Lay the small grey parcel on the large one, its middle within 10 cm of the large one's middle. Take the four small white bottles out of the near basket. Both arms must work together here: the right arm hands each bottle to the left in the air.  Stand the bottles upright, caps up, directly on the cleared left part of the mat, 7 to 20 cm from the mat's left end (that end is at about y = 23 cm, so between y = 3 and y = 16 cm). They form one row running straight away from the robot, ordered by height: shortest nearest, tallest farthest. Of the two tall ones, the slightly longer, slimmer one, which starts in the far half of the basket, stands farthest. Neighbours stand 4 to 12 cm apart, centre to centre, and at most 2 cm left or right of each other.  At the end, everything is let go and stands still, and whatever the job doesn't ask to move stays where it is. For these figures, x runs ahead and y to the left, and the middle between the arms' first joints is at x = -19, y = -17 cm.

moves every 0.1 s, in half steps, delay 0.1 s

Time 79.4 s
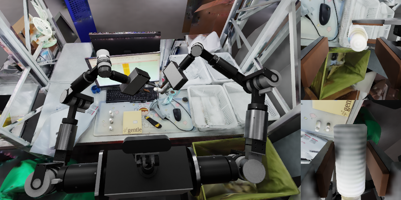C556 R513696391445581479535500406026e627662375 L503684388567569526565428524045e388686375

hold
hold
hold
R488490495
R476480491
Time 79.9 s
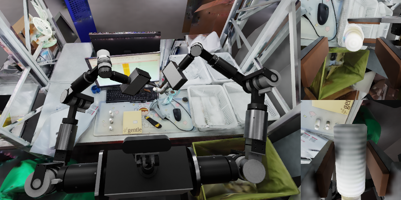C556 R512696391445581480535500406026e625662375 L503684388567569526565428524045e389686375

R474476491
R474476491
R472476491
R472476491
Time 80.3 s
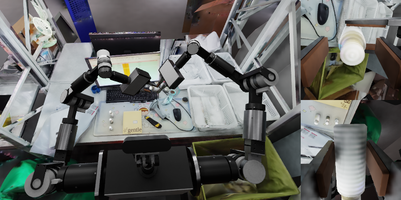C556 R506690389445581480535500406026e620659374 L503684388567569526565428524045e388686375

R486488493
hold
hold
hold
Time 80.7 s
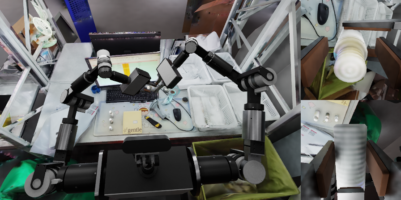C556 R504689389445581479536501407026e618658374 L503684388567569526565428524045e388686375

L500500500500500500460
L500500500500500500460
L500500500500500500475
L500500500500500500475
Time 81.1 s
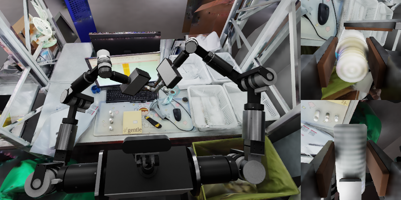C556 R504689389445581480535500406026e618658374 L503684388567570526565428524026e388686375

L500500500500500500475
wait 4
R500500500500500500525
R500500500500500500525
R500500500500500500515
hold
hold
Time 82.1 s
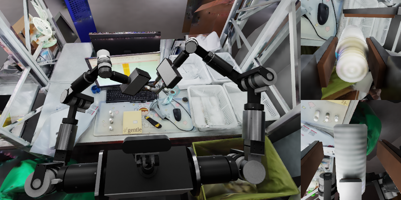C556 R504689389445581480535500406050e618657374 L503684388567569526565428524026e388686375

hold
R516476507
R531452513
R535444514
R535444514
R520468509
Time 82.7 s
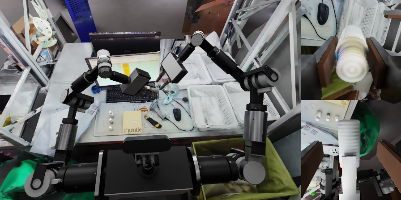C556 R512678391445581479535500406050e619654372 L503684388567569526565428524026e388686375

R504492502
hold
hold
L485522523500498506490e492510502
L440588581497492520490e468538507
